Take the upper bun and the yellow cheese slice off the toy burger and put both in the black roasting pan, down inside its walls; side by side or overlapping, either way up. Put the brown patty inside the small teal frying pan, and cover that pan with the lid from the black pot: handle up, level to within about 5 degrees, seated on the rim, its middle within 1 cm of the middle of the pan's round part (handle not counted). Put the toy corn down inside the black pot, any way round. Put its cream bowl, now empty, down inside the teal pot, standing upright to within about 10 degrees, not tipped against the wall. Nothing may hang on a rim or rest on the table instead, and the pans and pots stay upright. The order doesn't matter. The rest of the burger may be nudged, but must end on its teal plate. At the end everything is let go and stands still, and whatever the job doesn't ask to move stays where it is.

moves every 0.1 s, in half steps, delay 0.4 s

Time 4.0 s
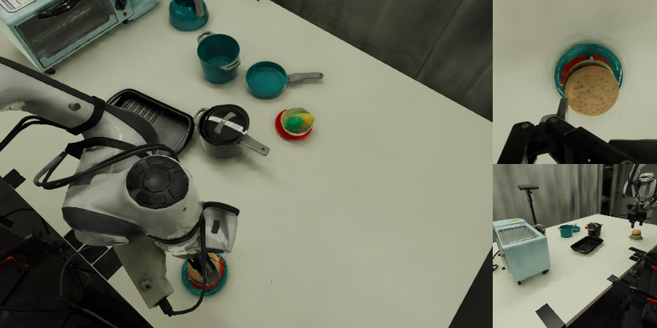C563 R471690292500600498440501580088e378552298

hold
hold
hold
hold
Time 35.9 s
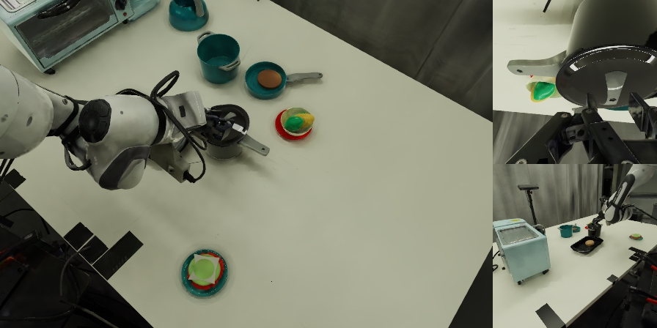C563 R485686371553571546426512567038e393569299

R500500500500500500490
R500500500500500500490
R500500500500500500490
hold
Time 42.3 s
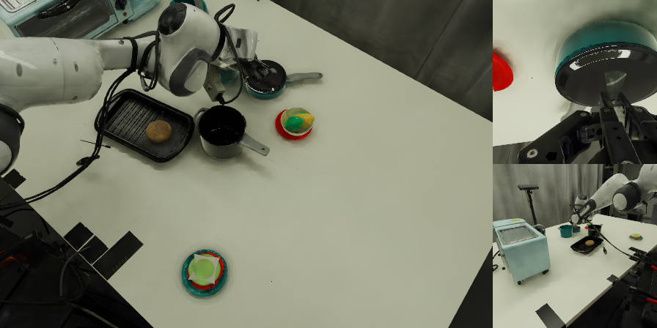C563 R511700418556578528455500589011e389622327

hold
hold
hold
hold
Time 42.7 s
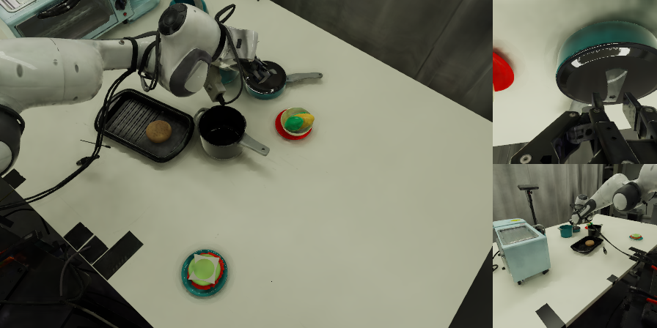C563 R511700417556578528455500589026e389622327

hold
R493482493
R488466488
R504440452498510502500
R521418416497520506500
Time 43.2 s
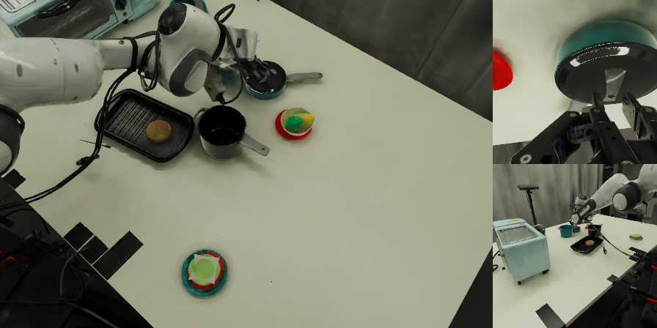C563 R511700418556578529454500589026e389622327

R543428369497536508523
R556450337498548510523
R556492327498552512521
R551524330500552514512
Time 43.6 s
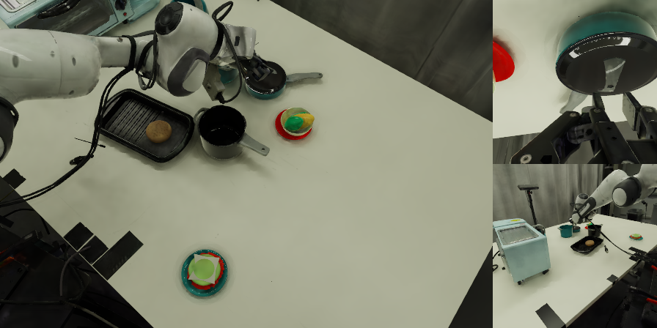C563 R512695416558576529455500589026e389616328

R532540371502540512500
R520542410502530511500
R505530454503520509500
R499520484503512507500
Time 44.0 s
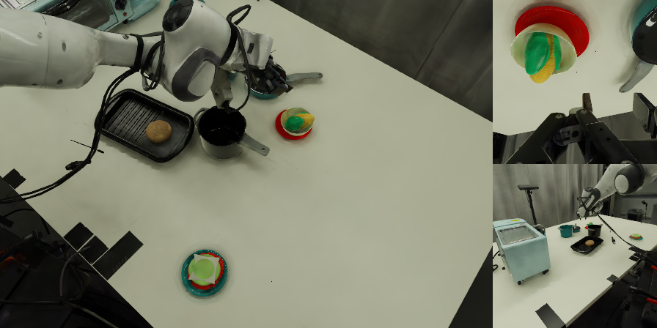C563 R522687398561577518470502595046e390604327

R494514499503510507500
R493510503503508507500
R493510503503508507500
R493510503503508507500
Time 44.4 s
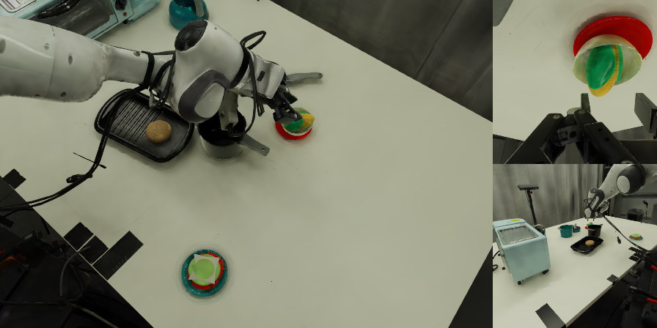C563 R527691380561579508484502599049e392603324

R495506503501506504500
R499502504
R504500503
R506500501
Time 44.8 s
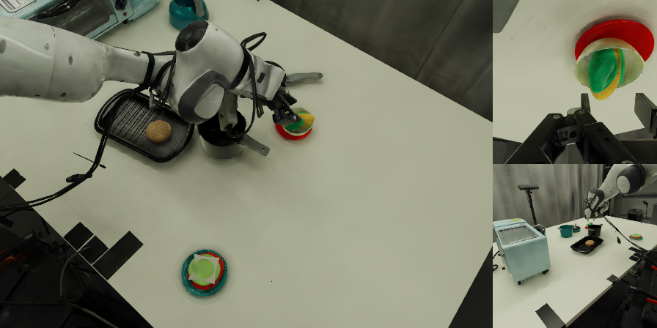C563 R527692379560579508486501599049e392603324

R506500501
R504502501
R502502500
hold
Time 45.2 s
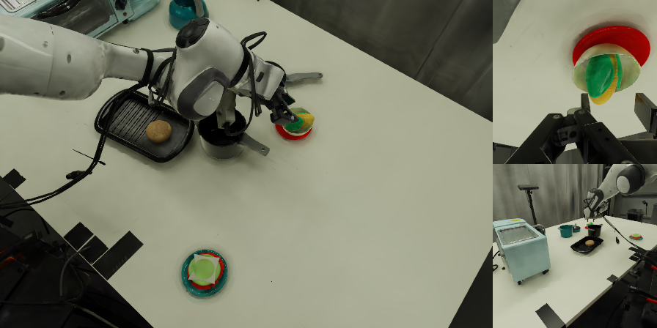C563 R526693380559581507488500599049e391603325

hold
hold
hold
R508512501502496500500
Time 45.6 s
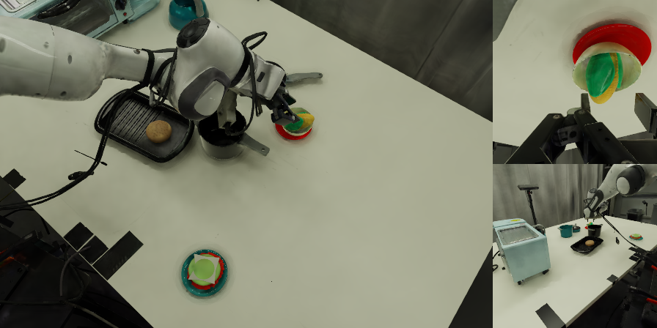C563 R526693380559580506488501599049e392604325

R514524502502494500500
R520540501502492502500
R522550503502492502500
R522548503500492502500
R519540505500492500500
R515532506500492500500
R513526508502494500500
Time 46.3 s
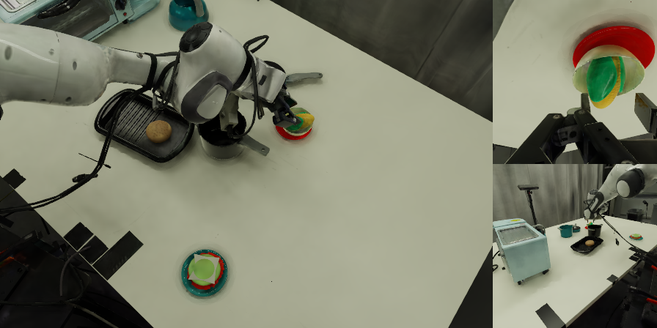C563 R527695380559580507488501599049e392607324

R511516506
R510506504
R508500501
R506500501
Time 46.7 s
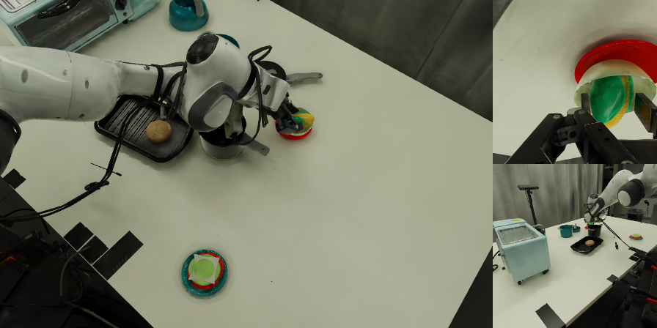C563 R529703380559581507487501599049e394617321

R504500501
R502500498
hold
hold
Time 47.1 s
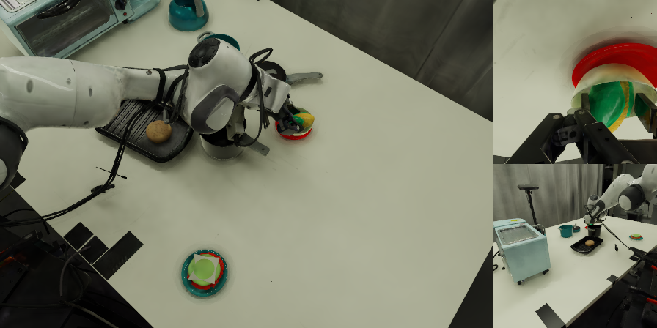C563 R530704380559580508486501599049e395621320

hold
hold
hold
hold
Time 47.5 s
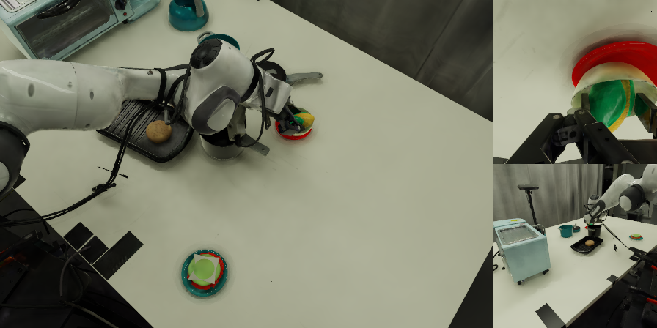C563 R531704380559580509485500599049e395622319

hold
hold
R500500500498500500460
R498500500498500500460
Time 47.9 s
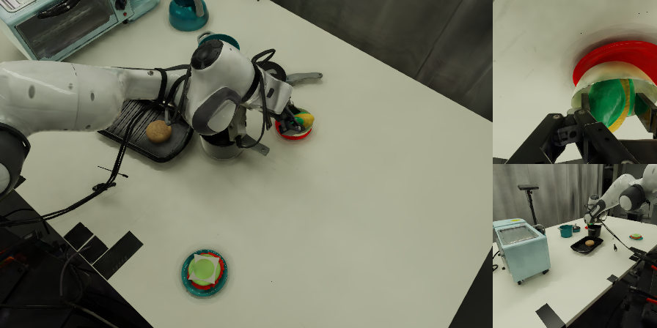C563 R531704380558581509485500599049e396622319

R500498500500500500460
R498500500500500500460
R498500500500500500460
R498500500500500500460
hold
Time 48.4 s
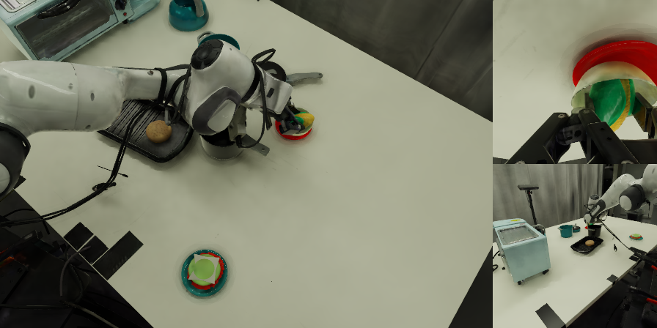C563 R531704380558581509484500599042e396622319

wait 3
R498484500
R498468500
R475432494499502508490
R452400486498504516490
R406384477497508530490
R362382466495512542490
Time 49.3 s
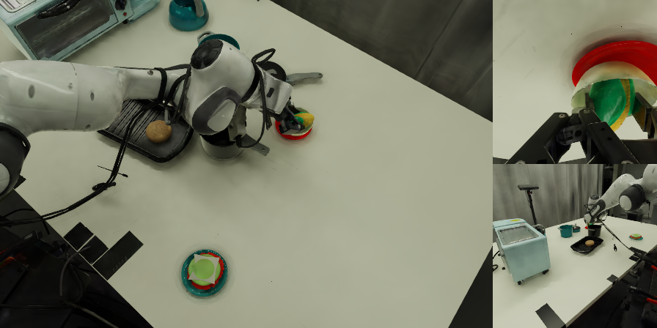C563 R531704380558581509484500599042e395622319

R319402455493514556490
R288430442492514564490
R279468435493512560490
R289482436496512552490
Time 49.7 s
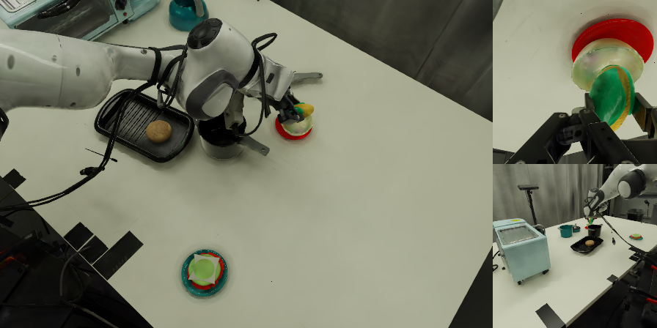C563 R529694380556582508486500599042e394609322

R333496445496508538490
R373504456498506526490
R424502468500504514490
R459498475501504506490
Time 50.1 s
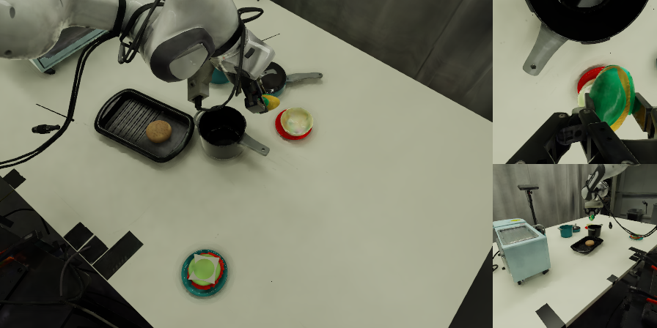C563 R503680376531595502493500600042e385579322

R484492483
R498488489
R503486494
R507486497
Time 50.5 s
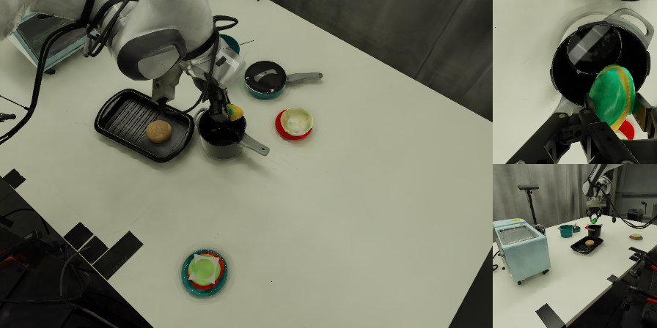C563 R485682371517599500496501600042e379567320

R507488497
R507492497
R507498497
R506502499
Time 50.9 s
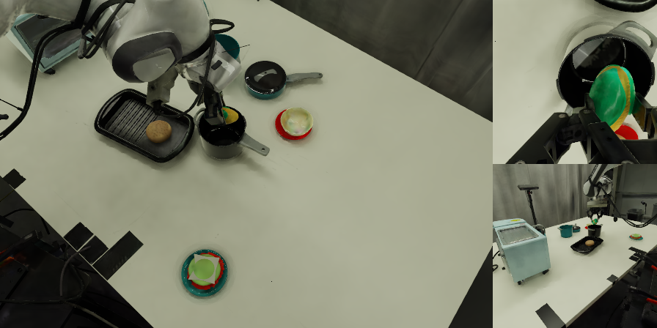C563 R483682370516599500496501600042e378565319

R504502501
R502502502
R502502502
hold
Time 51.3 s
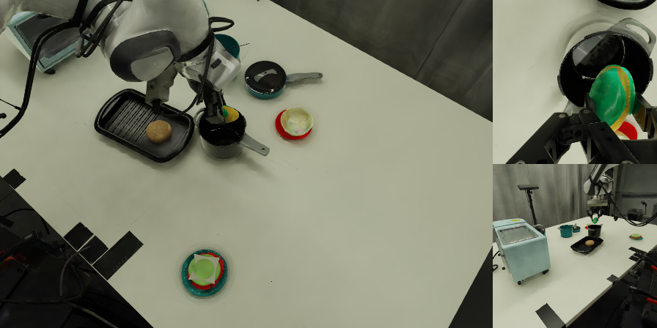C563 R483680369517599501497500600042e378564318

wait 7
R502522502498500502490
R501542504497500504490
R501572504499500508490
R505596505498500510490
R511600506500500510490
R513598506501500508490
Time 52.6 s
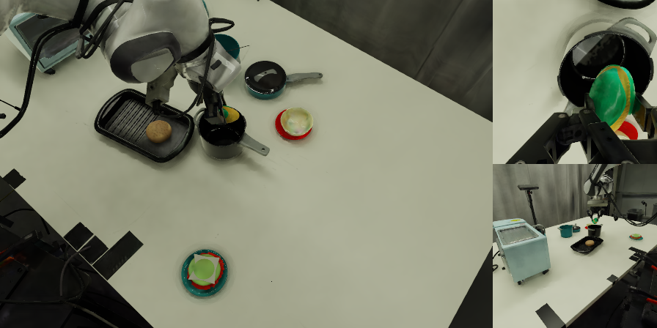C563 R483681369516599501497500600042e378565318

R515576508
R514556512
R514530514
R514514514
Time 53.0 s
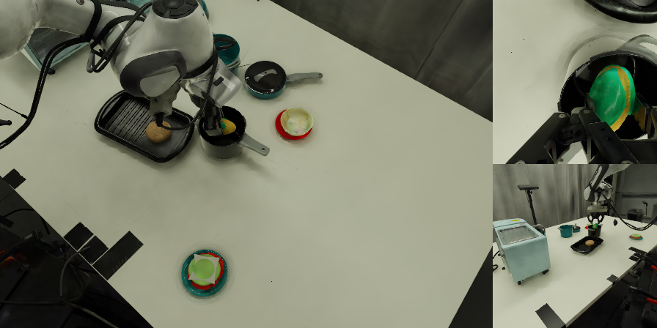C563 R481691369512599499498501600042e381569319

R514504512
R513502510
R511504508
R509506507
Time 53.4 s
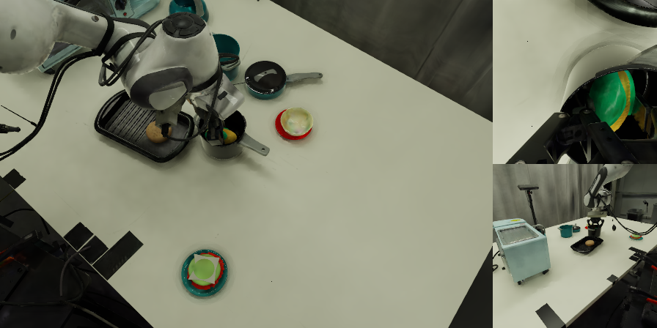C563 R481701368510599499499501600042e384576321

R507506505
R506506503
R502504500
hold
